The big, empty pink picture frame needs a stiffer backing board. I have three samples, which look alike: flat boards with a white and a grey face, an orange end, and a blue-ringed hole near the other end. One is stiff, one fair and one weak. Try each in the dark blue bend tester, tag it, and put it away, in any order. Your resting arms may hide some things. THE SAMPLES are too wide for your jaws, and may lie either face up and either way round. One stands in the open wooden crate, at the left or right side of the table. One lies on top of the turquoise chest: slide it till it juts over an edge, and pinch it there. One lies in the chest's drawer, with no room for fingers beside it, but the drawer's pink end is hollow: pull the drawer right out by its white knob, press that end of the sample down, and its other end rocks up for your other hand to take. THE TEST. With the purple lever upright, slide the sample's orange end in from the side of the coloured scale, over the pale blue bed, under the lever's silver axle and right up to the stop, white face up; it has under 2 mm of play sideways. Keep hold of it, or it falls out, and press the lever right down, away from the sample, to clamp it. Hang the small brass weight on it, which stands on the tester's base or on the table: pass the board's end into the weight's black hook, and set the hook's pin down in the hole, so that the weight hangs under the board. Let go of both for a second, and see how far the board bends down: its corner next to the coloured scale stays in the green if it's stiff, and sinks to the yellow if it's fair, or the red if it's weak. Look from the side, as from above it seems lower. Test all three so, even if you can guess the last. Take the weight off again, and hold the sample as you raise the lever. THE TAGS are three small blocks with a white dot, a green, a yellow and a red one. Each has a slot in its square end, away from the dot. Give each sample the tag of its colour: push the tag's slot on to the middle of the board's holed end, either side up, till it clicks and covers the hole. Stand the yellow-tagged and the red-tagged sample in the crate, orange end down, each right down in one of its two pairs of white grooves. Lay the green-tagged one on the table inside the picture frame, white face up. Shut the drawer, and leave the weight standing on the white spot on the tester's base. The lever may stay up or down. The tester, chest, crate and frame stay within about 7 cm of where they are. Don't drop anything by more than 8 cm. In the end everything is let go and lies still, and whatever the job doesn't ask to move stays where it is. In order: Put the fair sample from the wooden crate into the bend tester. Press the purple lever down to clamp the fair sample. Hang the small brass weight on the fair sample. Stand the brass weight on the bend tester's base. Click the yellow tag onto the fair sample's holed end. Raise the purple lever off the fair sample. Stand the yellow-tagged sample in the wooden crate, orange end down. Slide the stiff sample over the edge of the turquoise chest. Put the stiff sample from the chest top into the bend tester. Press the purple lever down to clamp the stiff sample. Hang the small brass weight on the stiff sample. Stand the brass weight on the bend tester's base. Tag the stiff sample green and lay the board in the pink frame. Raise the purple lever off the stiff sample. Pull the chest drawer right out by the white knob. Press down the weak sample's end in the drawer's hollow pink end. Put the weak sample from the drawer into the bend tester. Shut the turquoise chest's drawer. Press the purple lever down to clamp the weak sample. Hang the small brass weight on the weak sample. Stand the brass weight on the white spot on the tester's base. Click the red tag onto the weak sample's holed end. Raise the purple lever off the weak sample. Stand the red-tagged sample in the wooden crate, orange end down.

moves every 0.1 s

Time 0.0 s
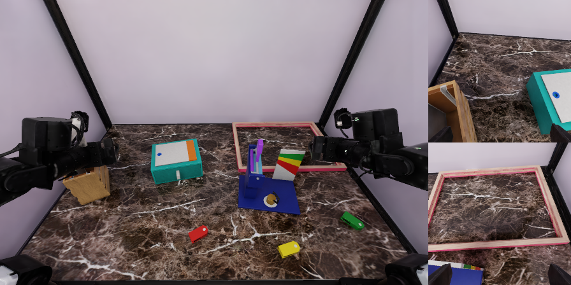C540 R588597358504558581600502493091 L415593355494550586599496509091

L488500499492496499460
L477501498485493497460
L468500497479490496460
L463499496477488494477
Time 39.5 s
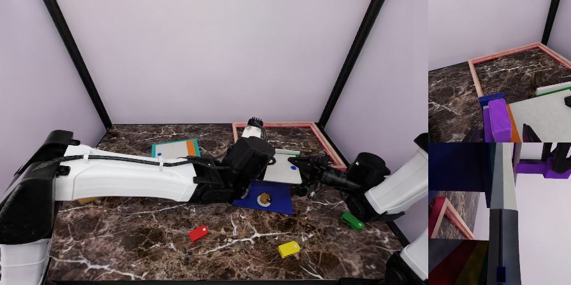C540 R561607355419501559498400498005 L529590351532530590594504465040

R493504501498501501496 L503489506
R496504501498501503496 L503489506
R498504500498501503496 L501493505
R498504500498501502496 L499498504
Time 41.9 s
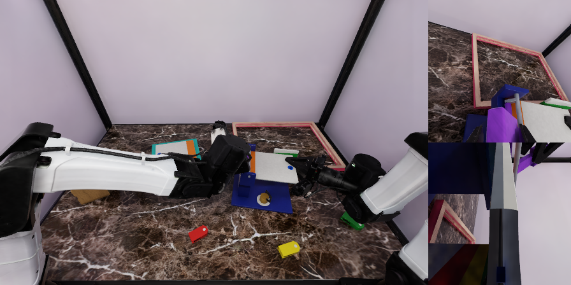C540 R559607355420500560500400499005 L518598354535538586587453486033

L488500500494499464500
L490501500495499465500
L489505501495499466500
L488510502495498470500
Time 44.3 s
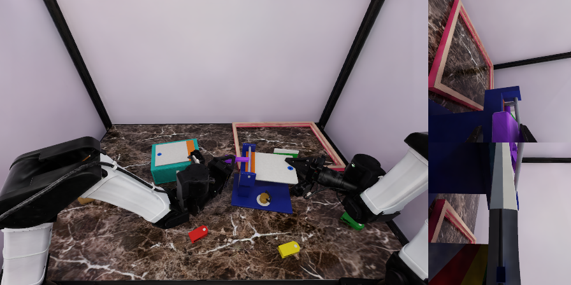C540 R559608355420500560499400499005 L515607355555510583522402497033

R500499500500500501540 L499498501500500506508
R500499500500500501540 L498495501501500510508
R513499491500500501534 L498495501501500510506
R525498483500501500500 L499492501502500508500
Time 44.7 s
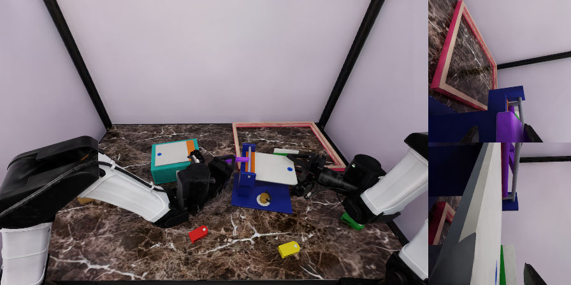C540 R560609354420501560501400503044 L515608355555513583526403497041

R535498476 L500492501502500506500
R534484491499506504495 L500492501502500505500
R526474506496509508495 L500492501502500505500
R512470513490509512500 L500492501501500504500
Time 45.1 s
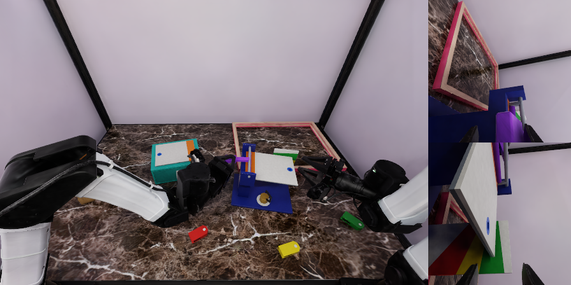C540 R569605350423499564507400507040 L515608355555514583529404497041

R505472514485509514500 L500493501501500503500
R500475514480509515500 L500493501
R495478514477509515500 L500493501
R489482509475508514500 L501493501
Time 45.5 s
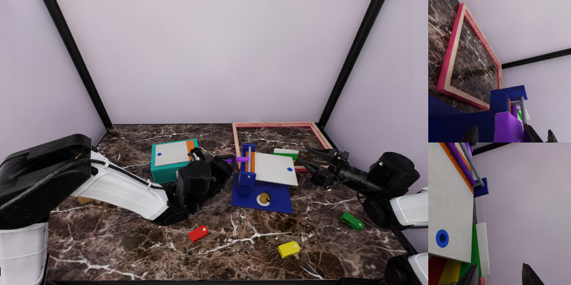C540 R568596351427498568522405521040 L515608355554516582532405497041

R487485505473508513500 L501494501
R485490499471508511500 L501494501
R484493495470508510500 L501493501
R483496488469508508500 L501494501
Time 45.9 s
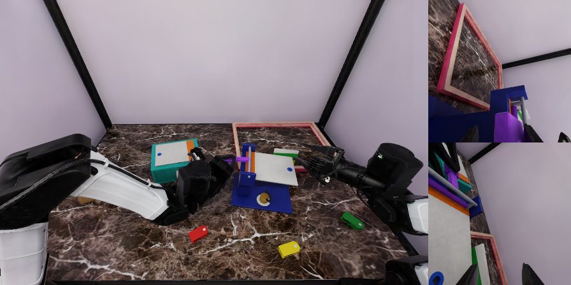C540 R562591348428506570534415541040 L515608355554516582533406497041

R483501483468508506500 L501494501
R484505478468508504500 L501494501
R486507474468509503500 L501494500
R489511472468511501500 L501494500
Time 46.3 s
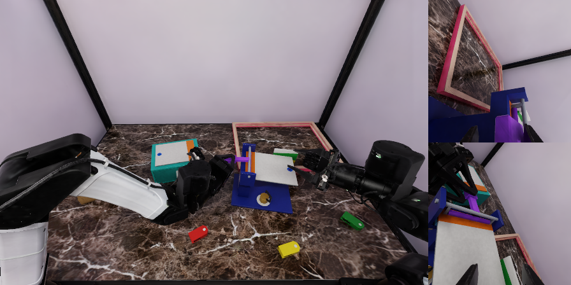C540 R554591339429521567540433563040 L514608355554516583533406497042

R491512470469512499500 L502494499
R493514474471515498500 L502495498
R493516478473517497500 L502495498
R491517486477521497500 L502495498
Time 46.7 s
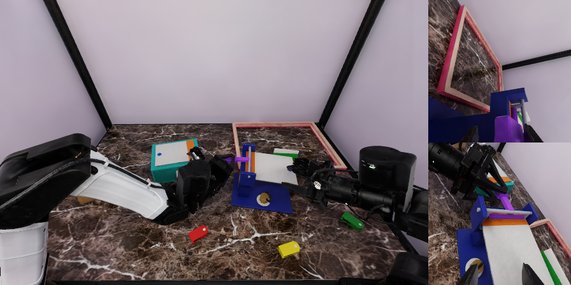C540 R547596327433540562544454577040 L514607355554516583533405497042

R489515493481523498500 L502495499
R483512502487527502500 L502496499
R478508507492530506500 L502497498
R480513510496532509500 L502498498
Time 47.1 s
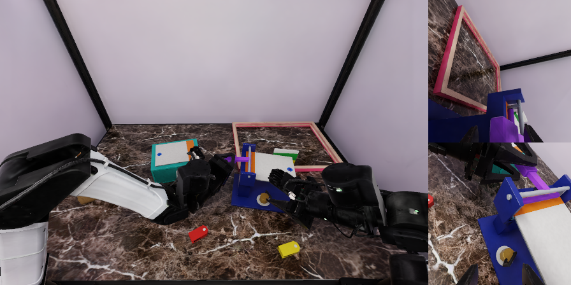C540 R540609321447557563555466577040 L514606355554514583531405496042

R483512511499532513500 L501499498
R490498515504527515500
R496501514504526517500
R502509512504526517500
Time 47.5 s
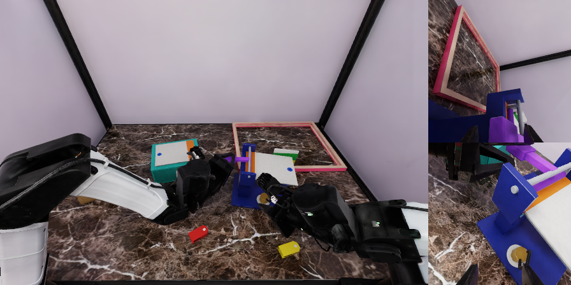C540 R536615322458555572574474562040 L514606355554514583531405496042

R511521509502527518500
R518524508501526517500
R517511509503521516500
R516501511504518515500
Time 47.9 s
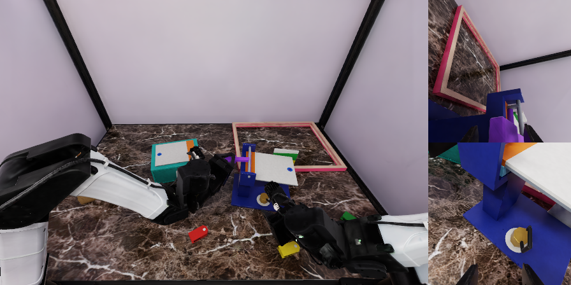C540 R541625322468553579588485546040 L514606355554514583531405496042

R515498510504514514500
R517501509503513511500
R518503508502511508500
R515500508503510506500
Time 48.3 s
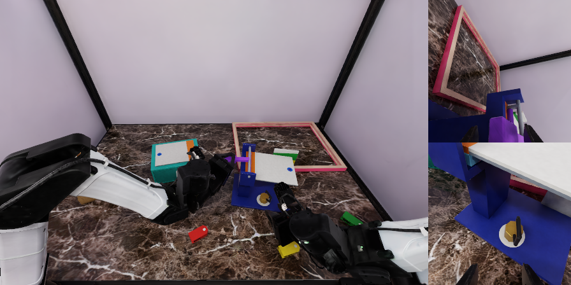C540 R545627322470551581593495538040 L514606355554514583531405496042

R514499509503509505500
R511499511503508503500
R508500513503506502500
R505500515503505501500
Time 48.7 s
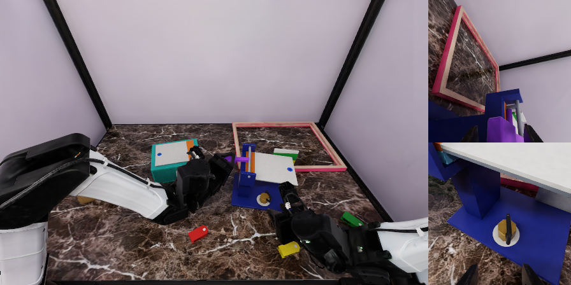C540 R547629324472550582595500532040 L514606355554514583531405496042

R503501514504504501500
R501499511503502500500
R500497507503501500500
R500495506503500499500
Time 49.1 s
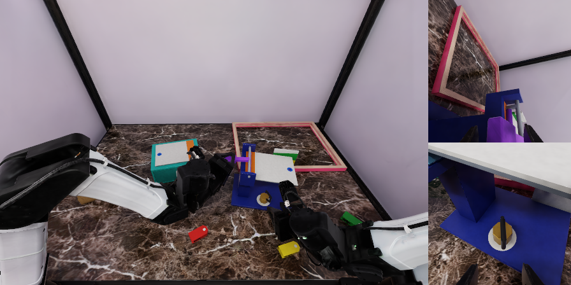C540 R547630326474549583595501530040 L514606355554514583531405496042

R501495505503500499500
R501495504503500498500
R502496504503500498500
R502497504503500497500
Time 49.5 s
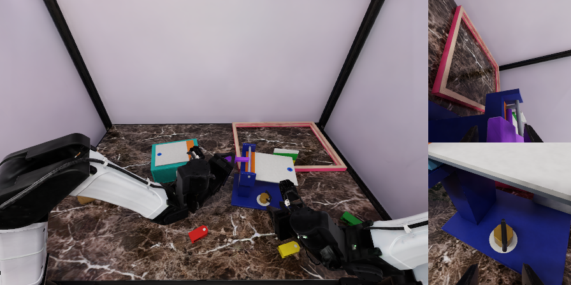C540 R547629326473548583595502530040 L514606355554514583531405496042

R502497503502500497500
R502498502502501498500
R502499501
R502499501
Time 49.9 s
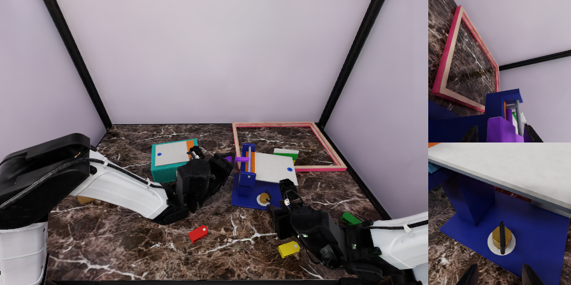C540 R547629327474547584595500530040 L514606355554514583531405496042

hold
hold
hold
hold
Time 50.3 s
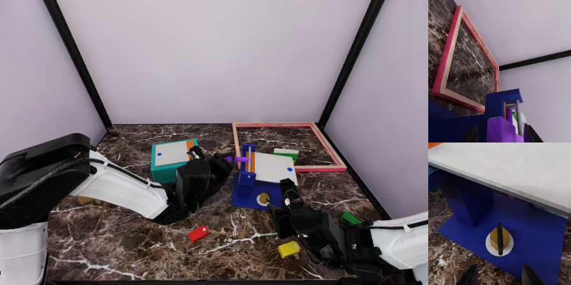C540 R548628327475547585596499529040 L514606355554514583531405496042

hold
hold
R498503504501499500500
R497505508502499501500
R497505508
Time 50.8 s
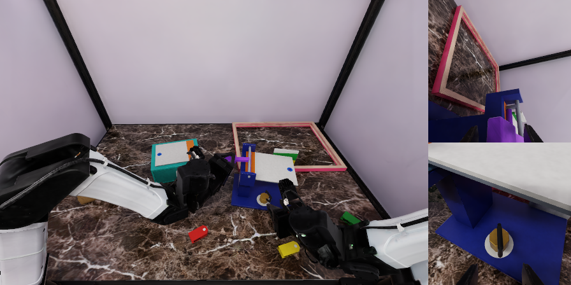C540 R548630328476546585596498528040 L514606355554514583531405496042

R497504509503499502500
R494501509503498503500
R494502509503498503500
R494501507502497503500
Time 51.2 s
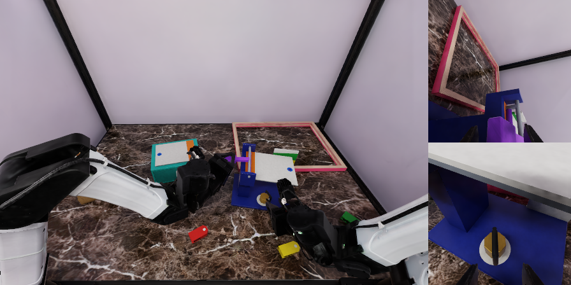C540 R548632331477544587596497527040 L514606355554514583531405496042

R493499507502497503500
R493499507501497503500
R493501508500497502500
R494501506500497502500
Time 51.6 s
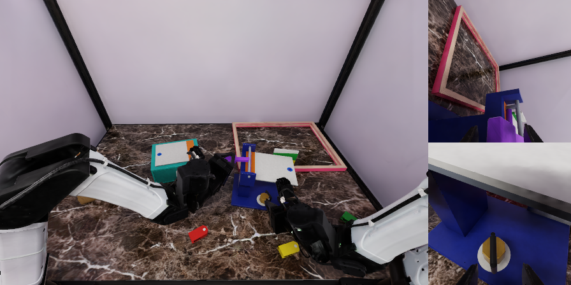C540 R548633333476543587596497527040 L514606355554514583531405496042

R493499504500497502500
R492497502500497502500
R493497501500497502500
R493497501500497502500
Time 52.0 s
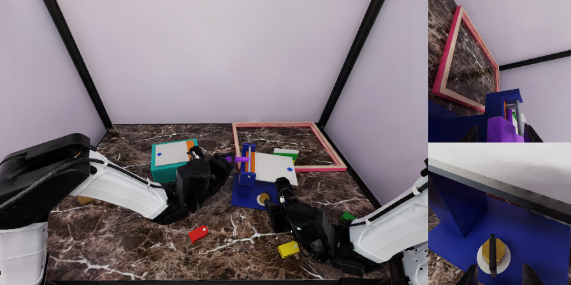C540 R547633333476543587596497528040 L514606355554514583531405496042

R494497501500498502500
R495498501
R496498501
R497498501
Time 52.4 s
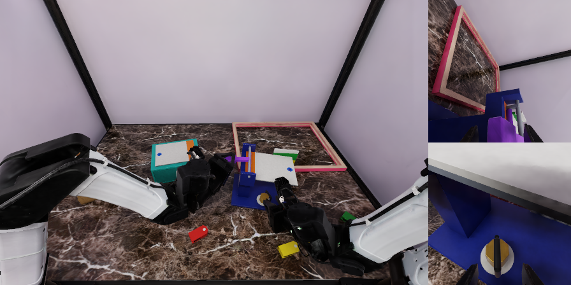C540 R546633333474543587596498529040 L514606355554514583531405496042

R497498501
R498498502
R498498502
R499499501
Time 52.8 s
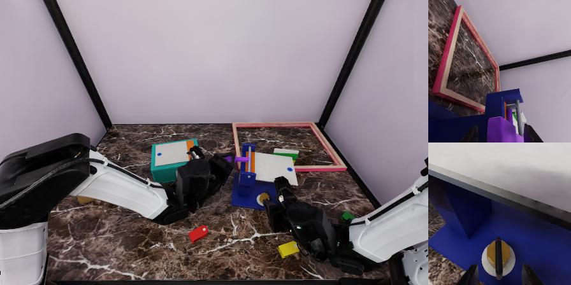C540 R546632334474542587596499530040 L514606355554514583531405496042

hold
hold
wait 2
R500499500500500500460
R500500500500500500460
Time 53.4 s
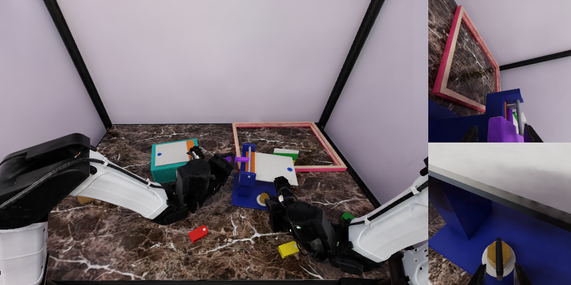C540 R546632334474542587596499530015 L514606355554514583531405496042

R500500500500500500476
R500500500500500500495
R500500500500500500495
R500499500500500500495
R501489498499499500495
R503478497499498499495
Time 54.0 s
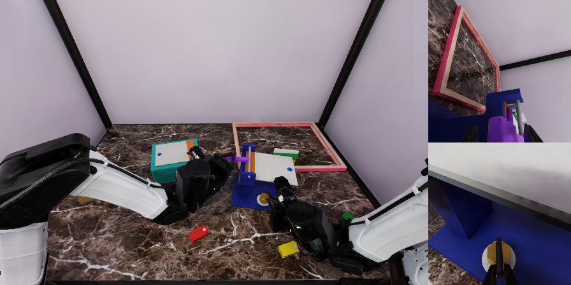C540 R546632333474543586595499530006 L514606355554514583531405496042

R509478490496495498495
R515483485494493496495
R519495482491490493495
R523507480489487490495
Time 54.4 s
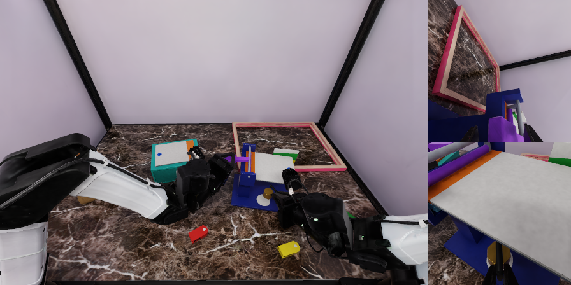C540 R548621331467543584594503535006 L514606355554514583531405496042

R526513480488484488495
R527517479488482488495
R525515481489479488495
R522514482490476489495
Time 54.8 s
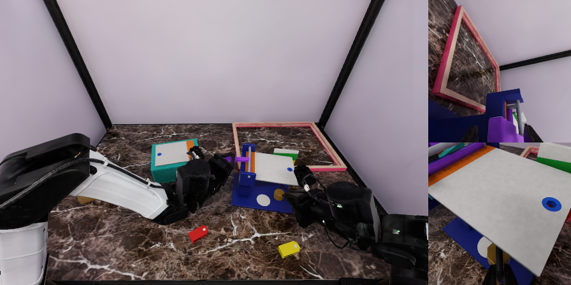C540 R556619330460550577589501545006 L514606355554514583531405496042

R519512484492475491495
R514509485493474493495
R508508486494473495495
R503505488496472497495
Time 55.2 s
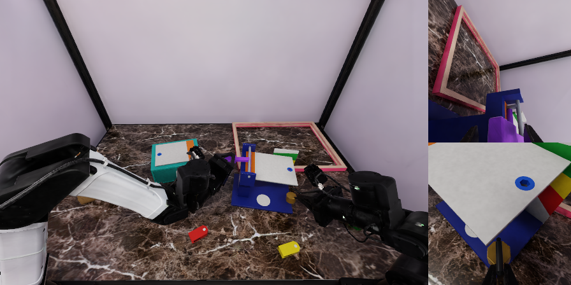C540 R566622329455559567582499557006 L514606355554514583531405496042

R501497492499471500495
R500488496502470503495
R500482499504469505495
R500480500506468506495
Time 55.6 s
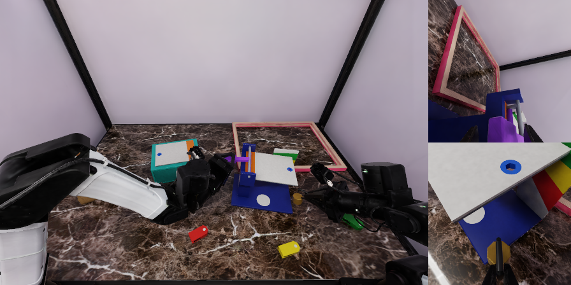C540 R572622331445562556572501569006 L514606355554514583531405496042

R499478503507467509495
R500477506508468511495
R500476509509470513495
R500474510510472515495
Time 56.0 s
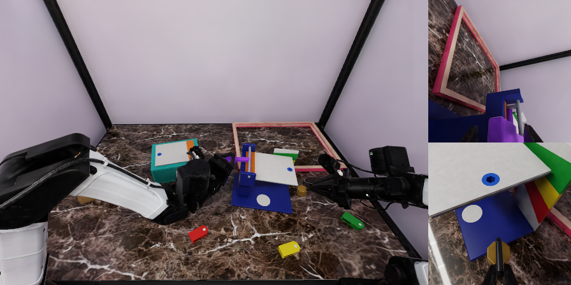C540 R577620338432558545556502583006 L514606355554514583531405496042

R498473510510473516495
R496473508509475516495
R493475501507480514495
R483475494505480513495
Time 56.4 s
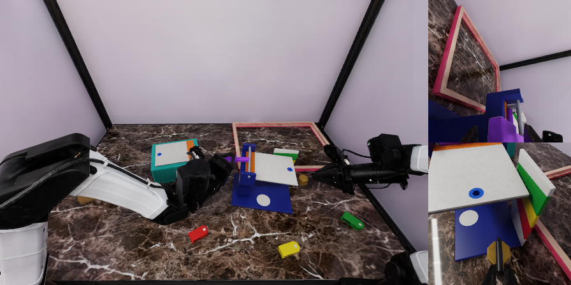C540 R579616345421551535540498592006 L514606355554514583531405496042

R476474490502480512495
R473473493500480511495
R472473494499481511495
R476477490498486511495
